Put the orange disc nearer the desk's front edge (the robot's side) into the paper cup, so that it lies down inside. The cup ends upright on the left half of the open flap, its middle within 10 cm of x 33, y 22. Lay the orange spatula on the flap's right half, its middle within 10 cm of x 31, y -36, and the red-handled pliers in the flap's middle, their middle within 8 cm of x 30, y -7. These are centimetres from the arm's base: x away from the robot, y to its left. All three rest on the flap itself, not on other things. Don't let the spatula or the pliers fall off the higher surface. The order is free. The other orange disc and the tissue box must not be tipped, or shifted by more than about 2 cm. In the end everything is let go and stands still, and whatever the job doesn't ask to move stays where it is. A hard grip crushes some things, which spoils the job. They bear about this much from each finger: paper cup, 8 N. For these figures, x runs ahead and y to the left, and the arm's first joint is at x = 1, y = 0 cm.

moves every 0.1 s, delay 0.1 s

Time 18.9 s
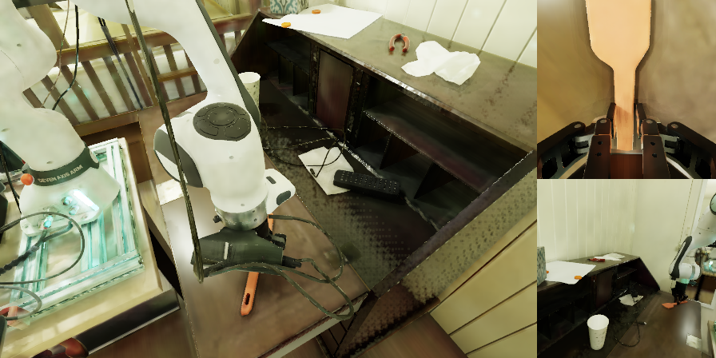C546 R486633313502600497599497485025e429476351

R496501500
R496501501
R496500502
R496500502
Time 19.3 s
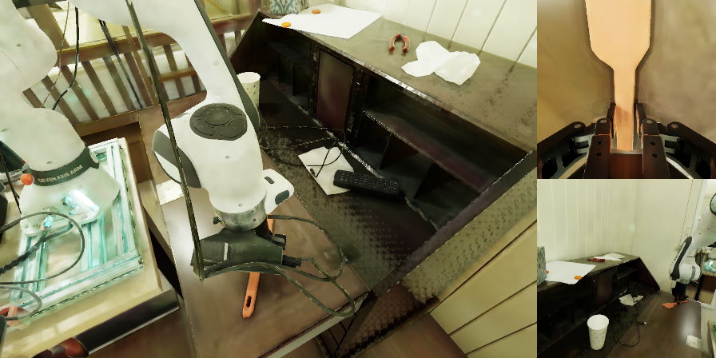C546 R487633312504600496599496487025e429476351

R496500502
R496500502
R496500502
R496500502
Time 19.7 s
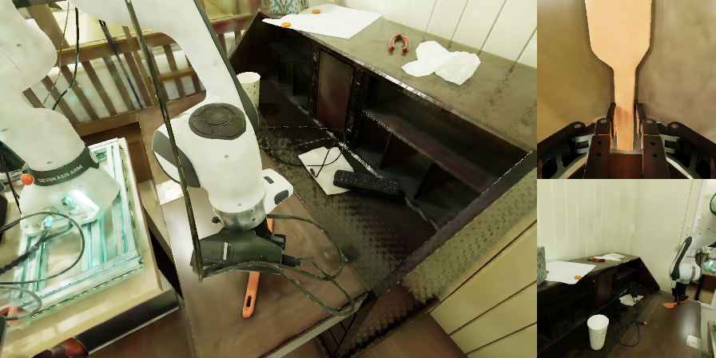C546 R486633312504600495599496487025e429476351

R497500501
R498500501
hold
hold
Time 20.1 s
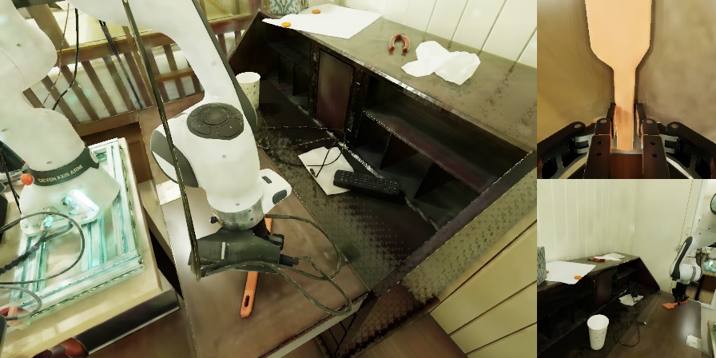C546 R486633312504600496599496487025e428476351

hold
R500499500501500501538
R500499500501500501538
R502489502501500501538
R506477502500500500530
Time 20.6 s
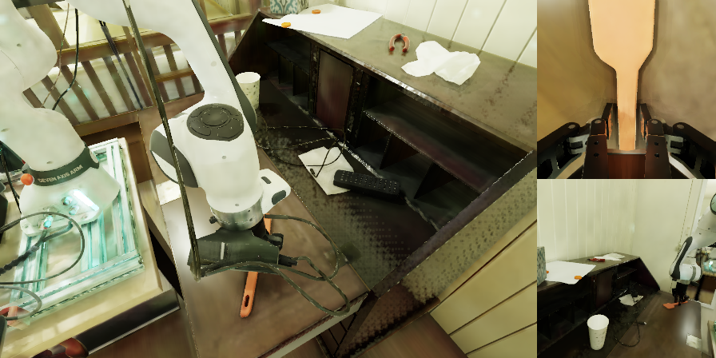C546 R485633313503600496599497487038e428475351

R515456509500500499521
R522440518499501499512
R531431531501503498500
R536428539502504498500
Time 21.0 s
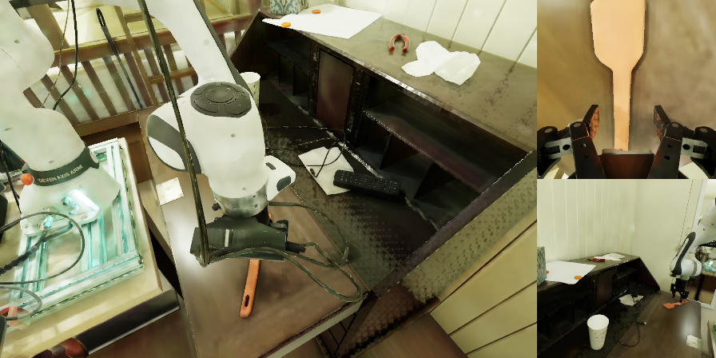C546 R488624315502600497599498489063e422471354

R540432543504506497500
R542436543504507497500
R544441542505507498500
R546445542505508498500
